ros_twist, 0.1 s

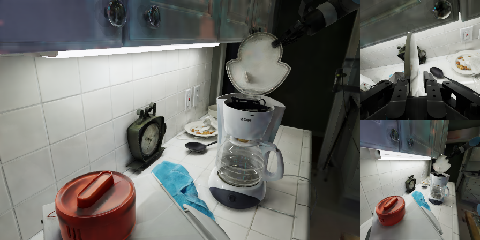R 485 -403 472, 74 34 -58, 11 -91 -40, 20. Camera 366 556 498, 44 -83 -35, -88 -48 3

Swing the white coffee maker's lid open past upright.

twist: {linear: {x: -0.067, y: -0.032, z: 0.049}, angular: {x: 0.00, y: 0.00, z: 0.00}}
gripper: {position: 0.042}
